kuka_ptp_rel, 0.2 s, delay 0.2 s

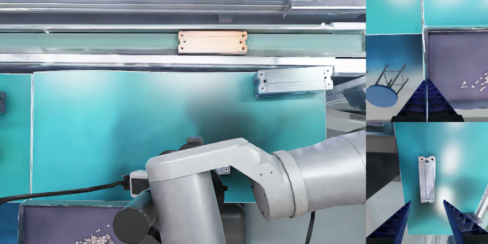R joints -76 -29 75 -116 -68 94 -80, 229 -20 116, -1 0 -100, 100 5 -1, 69. L joints 48 102 -15 -140 33 39 26, 49 374 52, 0 0 -100, 0 -100 0, 5. Camera 302 -1 704, 4 1 -100, 0 -100 -1

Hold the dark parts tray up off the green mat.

R: PTP_REL {A1 -2.57, A2 -0.69, A3 0.84, A4 -0.38, A5 -2.00, A6 -1.26, A7 0.74}
R: GRIP(69.7)
L: PTP_REL {A1 -6.39, A2 -2.35, A3 -1.32, A4 1.45, A5 4.35, A6 3.60, A7 3.28}
L: GRIP(0.0)
